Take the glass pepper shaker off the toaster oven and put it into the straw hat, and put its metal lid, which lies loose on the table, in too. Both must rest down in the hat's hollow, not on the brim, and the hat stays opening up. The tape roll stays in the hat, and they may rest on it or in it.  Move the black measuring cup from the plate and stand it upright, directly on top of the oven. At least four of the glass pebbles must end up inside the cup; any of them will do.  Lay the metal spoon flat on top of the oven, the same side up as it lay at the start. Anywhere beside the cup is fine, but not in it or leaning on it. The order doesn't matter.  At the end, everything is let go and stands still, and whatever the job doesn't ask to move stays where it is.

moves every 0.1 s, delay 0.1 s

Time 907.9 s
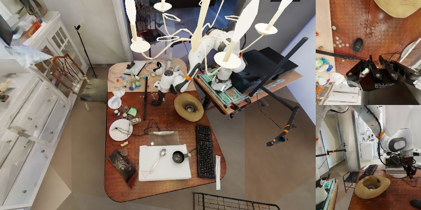C557 R506760427483598495529500404032e606629465

R479513517499508495500
R478514518499509495500
R476515522499510495500
R477513514498508496500
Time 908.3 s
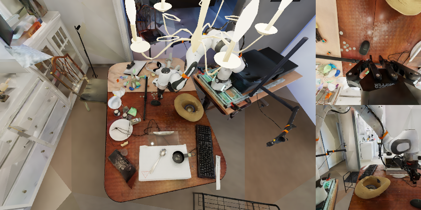C557 R503763439486599497519500402032e604631468

R476514516498508496500
R476515518498509495500
R474516523498510495500
R476514515498508496500
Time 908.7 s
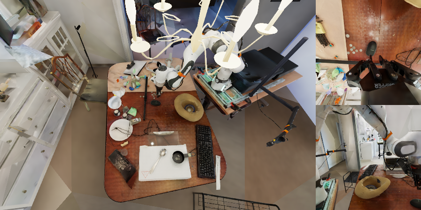C557 R500766449489599499510500401032e601633471

R476515517498509496500
R475516518498509495500
R474517522498510495500
R475515515498508496500
